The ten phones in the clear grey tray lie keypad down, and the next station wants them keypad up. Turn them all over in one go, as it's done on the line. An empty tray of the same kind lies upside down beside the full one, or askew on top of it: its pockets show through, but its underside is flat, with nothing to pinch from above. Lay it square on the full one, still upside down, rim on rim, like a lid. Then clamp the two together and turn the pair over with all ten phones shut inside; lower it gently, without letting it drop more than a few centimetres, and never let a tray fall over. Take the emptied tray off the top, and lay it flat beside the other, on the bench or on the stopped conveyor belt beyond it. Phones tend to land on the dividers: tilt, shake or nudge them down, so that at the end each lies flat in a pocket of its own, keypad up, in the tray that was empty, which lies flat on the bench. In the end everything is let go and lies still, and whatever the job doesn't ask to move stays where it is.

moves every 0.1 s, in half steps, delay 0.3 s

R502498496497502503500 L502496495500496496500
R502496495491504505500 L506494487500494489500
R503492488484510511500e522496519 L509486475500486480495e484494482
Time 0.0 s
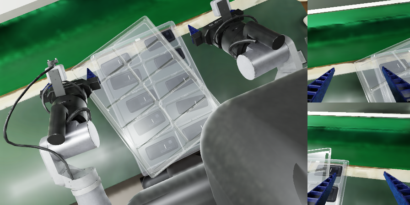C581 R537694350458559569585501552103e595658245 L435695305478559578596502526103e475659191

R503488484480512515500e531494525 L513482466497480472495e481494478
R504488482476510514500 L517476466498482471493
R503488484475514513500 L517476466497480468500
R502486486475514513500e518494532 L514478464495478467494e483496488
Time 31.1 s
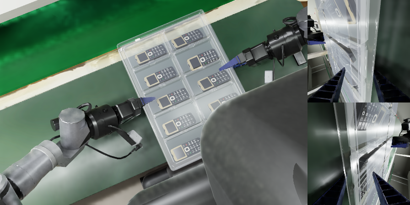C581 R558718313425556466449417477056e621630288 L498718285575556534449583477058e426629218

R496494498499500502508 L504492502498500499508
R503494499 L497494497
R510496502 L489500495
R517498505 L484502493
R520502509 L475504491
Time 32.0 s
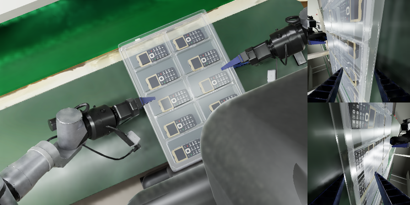C581 R560716313424555465450417478065e620630289 L497716284576555534450583477067e425628217

R533492515506492496500 L463494486501506507500
R530484511511484496500 L465490485504514511500
R526482511517476497500 L472486490507524514500
R522486505519470496500 L479490488508530517500
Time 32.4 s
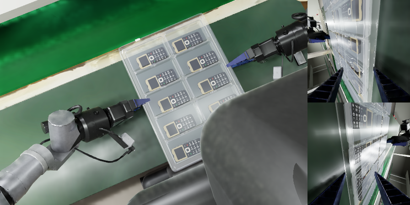C581 R564715315424555465450416476064e618630291 L493714282577555533449584478066e423626216

R515486505519468496500 L479490493511532520500
R517486505519466496500 L479492493511532520500
R515488505521466496500 L481492494510532517500
R515490505521468496500 L481494494512530518500e496480518
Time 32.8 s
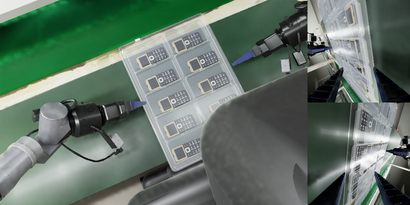C581 R568711317431560459454420461064e618627294 L490711281577559524441580492066e421621218

R514492504521468496500 L480496496513530519500e498480514
R511492505522468499500 L484494497512530518500
R511494505522468499500 L484496497513530519494
R512496503523468497500 L486498496513530519494
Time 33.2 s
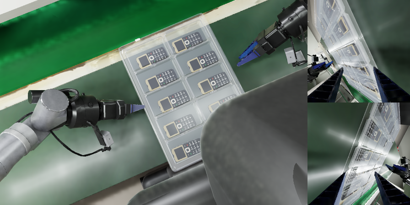C581 R570708317444568453467429437064e618622297 L487708279573568510432571517066e420614225

R510496502523468497508 L487500494513530519487
R510498502523468497508 L487500499513530519490
R507500503524470500510 L490502498513530519487
R505500502526470501507 L490502498515528520490
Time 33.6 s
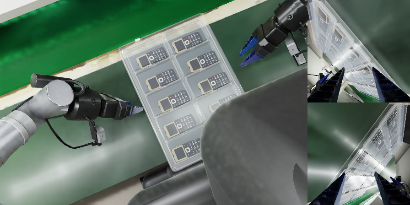C581 R571706318456576452484441421066e620617299 L486706279565576501430559540059e420610229

R506502501527472499509 L492504499517526521487
R505506498527472499506 L493506501517526521489
R506510496527472499510e522490486 L495508502517526521487e506486516
R504510495527472499507e522490486 L497510501519526522487e506490516
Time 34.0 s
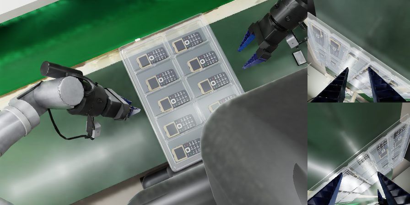C581 R571705319466584458503457410078e623612299 L485705278554584497435544562042e421605234

R499512497528474497510 L501512503519524522487
R497514497529476498507 L503514503518524523487
R497514492525480498511 L503514503514520522488
R501514492521482496508 L504514502512516518491e508514508
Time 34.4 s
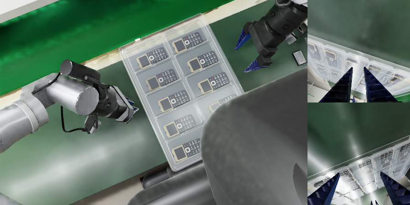C581 R571707319474592470521475406090e627609296 L485707279540592499443525579024e422601238

R500514496521484496500 L499514502511514516493e504526500
R500516496519486497500 L502516501510512513495
R499516493517488497500 L503514503509512515500
R503510497508494497500 L499510497505506509500
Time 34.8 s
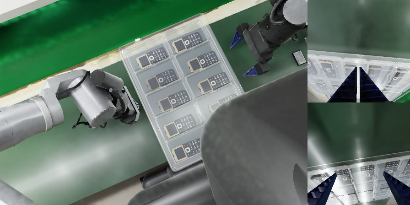C581 R569709318479596484535492407102e630606295 L486709280526597505454508588005e425601243

R506504496 L496506498e498510495
R508504501 L489506500
R505504502 L491504500
R505504502 L490504502
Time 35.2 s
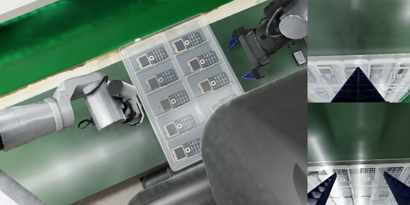C581 R568711317481598491541500409103e631606294 L488711280519598508460500592000e427603244

R505504502 L490504502
R504502502 L493504501
L496502500
hold
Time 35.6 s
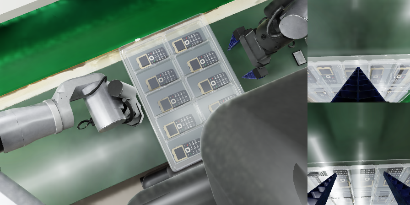C581 R569711317481598491541500409103e631606294 L488711280519598508459500591000e427604243

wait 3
R506504492 L507504490
R509508484500498500500 L512508479500498500500
R507522484 L512522479
R501532492 L510532487
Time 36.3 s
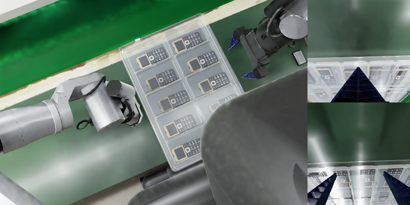C581 R569711318481598491541500409103e631606294 L487711280519598509459500591000e426604243

R492528492 L512526499e509536495
R486518492 L517518505e510532498
R483506490 L519506511
R484500493 L517500510
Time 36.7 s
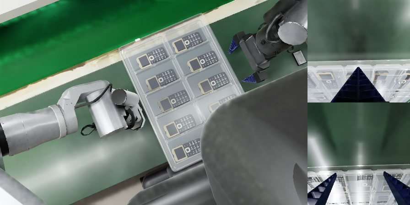C581 R570716315481598491542500409103e631608294 L489716277519598509458500591000e427608243

R483496495 L514498508
R483496495 L514496508
R484492493 L513490510
R482486492 L515484511
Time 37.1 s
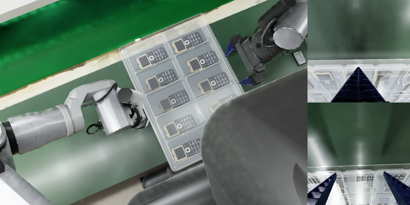C581 R568718314482598491542500409103e630610294 L492718278519598508458501591000e429612243

R483472495 L516470509
R485460495 L516456509
R482456496 L515454511
R483458495 L516456509
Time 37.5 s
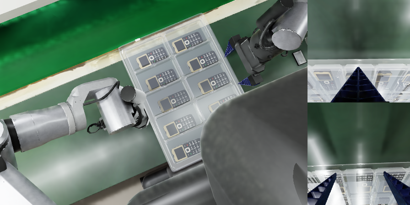C581 R567716314483598492542499409103e630609294 L492717278517598507457501591000e429611244

R481474494 L515470507e495496496
R481488494 L514484508e499504497
R482494492 L515492507
R482494492 L515492507
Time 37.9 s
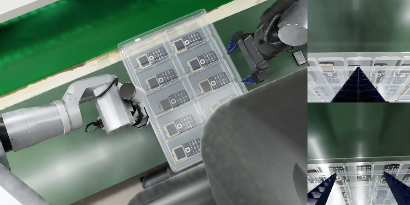C581 R568709314483598492542500409103e631605294 L492710279517598507457500591000e428607244

R482494492 L515492507
R482494492 L515492507
R484494493 L515492507
R484494493 L515492507
R473494488 L505492502
R463494484 L496492498
R442494474 L475494487
R424494464 L458494477
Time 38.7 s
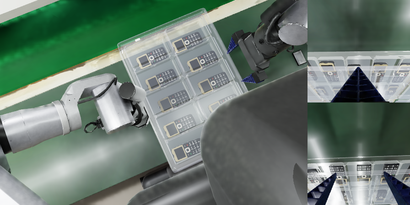C581 R567709314483598492542500409103e631605295 L492709279517598508458500591000e427607243

R435494469499496506500 L470496480
R437494470500496504500 L471494481
R428494466 L461492478
R418490463498498505500 L452496474e473488447
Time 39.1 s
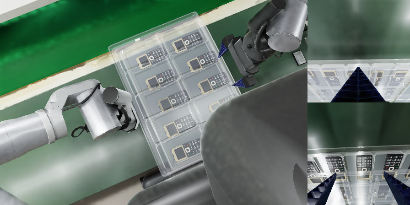C581 R559709310483598492541500409103e628608296 L483709275517598508458500591000e422604236

R422492463498498505500 L456494476e478490446
R420494462 L454494475
R421492465e456546506 L456494476
R422492463e452546505 L456494476
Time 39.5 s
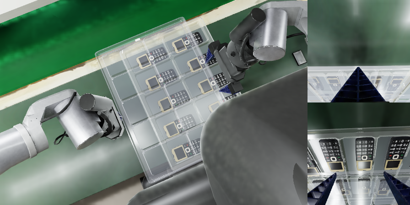C581 R547709305483598492541500409103e622614299 L472709270517598508458500591000e418601227

R419492462 L451496476
R420490464 L453496477
R419490466 L452496479
R419492466 L452496479
